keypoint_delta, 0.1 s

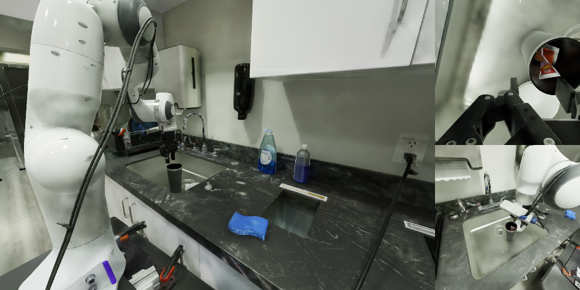R -258 331 880, 1 100 -1, 33 0 94, 49. Camera 400, 0 27 96, 100 1 0

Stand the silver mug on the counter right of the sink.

R497497502498500505493501497
